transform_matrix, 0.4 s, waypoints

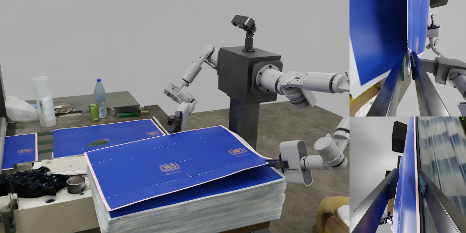R 453 91 246, 66 72 -19, 1 -26 -97, 33. L 184 521 251, 18 -90 -40, 4 -40 91, 9. Camera 985 1615 924, -32 -88 -34, -94 34 0
right matrix: 0.748 0.007 0.664 0.453 -0.639 -0.262 0.723 0.091 0.179 -0.965 -0.191 0.246; gripper: 0.033
left matrix: 0.982 0.040 0.182 0.184 0.183 -0.402 -0.897 0.521 0.038 0.915 -0.402 0.251; gripper: 0.009

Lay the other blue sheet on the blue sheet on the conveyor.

right matrix: 0.746 0.008 0.666 0.452 -0.641 -0.265 0.720 0.097 0.183 -0.964 -0.193 0.247; gripper: 0.032
left matrix: 0.982 0.041 0.182 0.184 0.183 -0.401 -0.898 0.521 0.036 0.915 -0.401 0.251; gripper: 0.000
